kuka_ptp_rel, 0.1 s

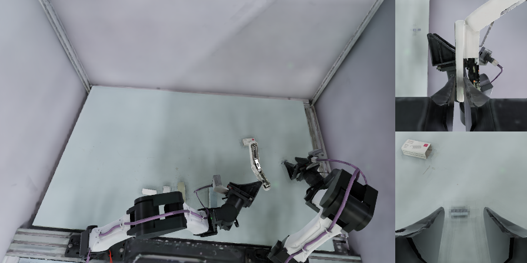R joints -36 113 32 59 -62 -19, 377 -405 53, 88 44 -17, 45 -89 1, 49. L joints -76 138 72 67 -47 -89, 241 -239 113, 88 -48 1, -1 1 100, 9. Camera -84 -28 938, 54 2 -84, 7 -100 2

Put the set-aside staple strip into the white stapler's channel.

R: PTP_REL {A1 -0.09, A2 0.91, A3 -0.08, A4 0.98, A5 -0.07, A6 0.14}
R: GRIP(49.6)
L: GRIP(0.0)
